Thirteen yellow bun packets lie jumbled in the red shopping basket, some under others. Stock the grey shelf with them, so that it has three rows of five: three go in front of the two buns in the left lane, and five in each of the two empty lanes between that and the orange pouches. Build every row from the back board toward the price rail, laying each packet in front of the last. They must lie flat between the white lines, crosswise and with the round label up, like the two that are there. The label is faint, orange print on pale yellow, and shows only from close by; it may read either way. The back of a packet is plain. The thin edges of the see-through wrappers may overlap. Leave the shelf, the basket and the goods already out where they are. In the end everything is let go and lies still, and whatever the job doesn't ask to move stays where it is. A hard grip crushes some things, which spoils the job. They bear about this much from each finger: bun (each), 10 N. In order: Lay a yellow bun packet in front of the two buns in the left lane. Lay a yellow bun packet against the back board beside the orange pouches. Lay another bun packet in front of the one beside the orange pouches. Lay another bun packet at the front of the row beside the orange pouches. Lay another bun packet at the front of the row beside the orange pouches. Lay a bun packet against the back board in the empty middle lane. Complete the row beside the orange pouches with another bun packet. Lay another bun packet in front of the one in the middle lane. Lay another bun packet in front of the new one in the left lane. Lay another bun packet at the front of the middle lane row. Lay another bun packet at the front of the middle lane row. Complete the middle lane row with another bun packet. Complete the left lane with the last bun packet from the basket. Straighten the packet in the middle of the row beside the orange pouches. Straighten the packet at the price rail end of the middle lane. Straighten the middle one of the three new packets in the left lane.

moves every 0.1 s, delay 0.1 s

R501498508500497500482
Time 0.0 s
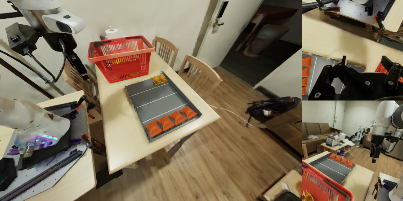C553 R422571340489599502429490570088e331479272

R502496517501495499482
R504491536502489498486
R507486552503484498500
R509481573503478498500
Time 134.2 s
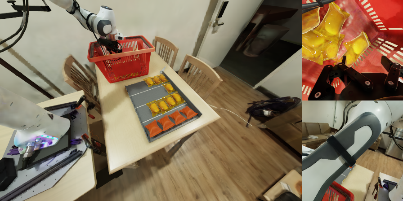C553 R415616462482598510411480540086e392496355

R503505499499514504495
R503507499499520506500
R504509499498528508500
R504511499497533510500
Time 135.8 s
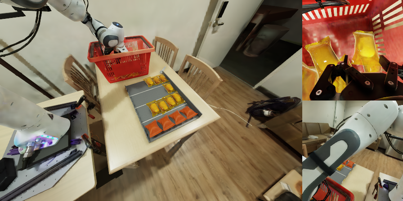C553 R417633460470594515487480597080e395504360

R497513509503503501500
R499508507503503501500
R500502506503503500472
R500499506503502500472
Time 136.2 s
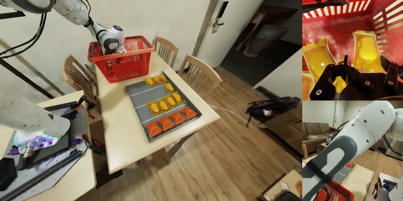C553 R416637461470594515487480597078e395507362

R500498505503502501476
R500498504503502501486
R502492501502502501495
R504486499
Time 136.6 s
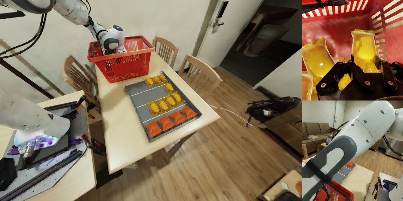C553 R417637461470594516488480597052e395506362

R508470495502500500500
R511454490502499499500
R512433482501492497500
R510417473500486495500
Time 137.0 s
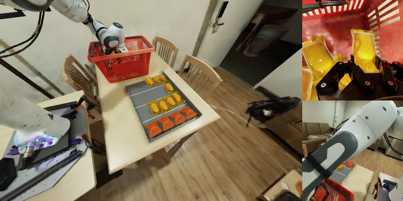C553 R419633463471594518489478597052e395505361

R508408465500480493500
R507405460499477491500
R506406457499476491500
R505408456498475491500
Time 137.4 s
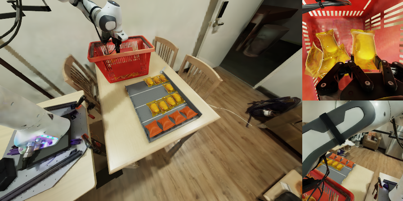C553 R423609460475596515474478594052e392494353

R502437463499481494500
R500465471499488496500
R499491478499493498500
R499505483499495499500
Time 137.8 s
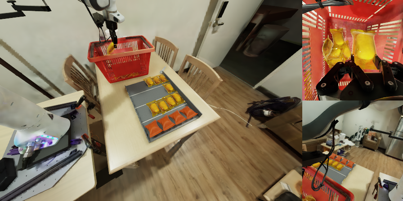C553 R424585454479597511456481588052e388483343

R500507485499496499500
R501504488499497499500
R501500491
R501497494
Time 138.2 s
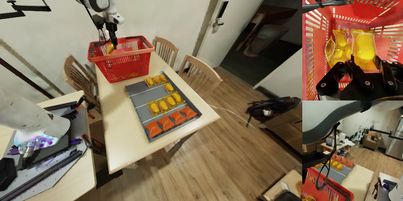C553 R424587451479597508453483587052e387483342

R500496497
R499496499
R499498501
hold
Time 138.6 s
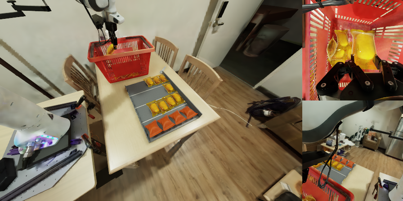C553 R424586449480598508452483586052e387482341

R499502502
R499502502
R500502502
hold
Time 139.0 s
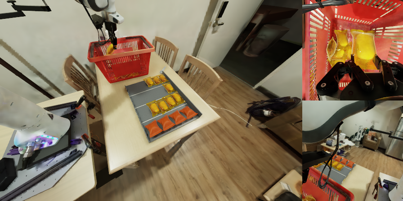C553 R424586449480598509452483586052e387482341

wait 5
R502493497500498499500
R504486493501495498500
R508469483502490496500
R510454474502486494500
R514438459502480492500
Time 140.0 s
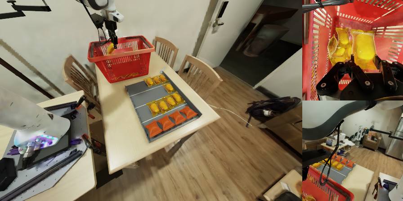C553 R426583449483598509447483583052e386480339

R517428445502476491500
R526435431503473492500
R534446421504471494500
R542472414506471496500
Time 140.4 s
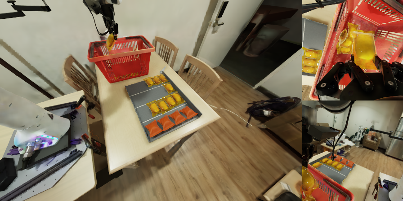C553 R434564437490599509429486569052e383474328

R547493411507470498500
R543517414510471499500
R538531420514471501500
R532544427518472501500
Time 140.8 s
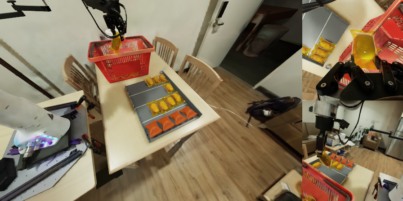C553 R451561412491599512411487544052e380470315

R529550431520472501500
R527552434522473500500
R527552436523474499500
R529552438523475497500
